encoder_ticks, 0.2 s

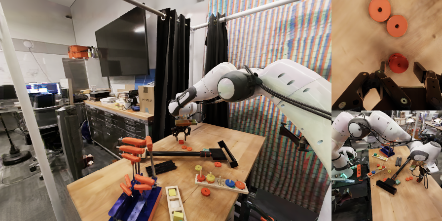R joints -16 48 -6 -77 6 126 16, 697 -256 29, 0 0 -100, 64 77 0, 52. Camera 140 457 474, 68 -69 -24, -71 -70 -2
1869,2592,1978,1173,2114,3477,2233,52

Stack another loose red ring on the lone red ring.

1878,2532,1969,1119,2109,3479,2241,51
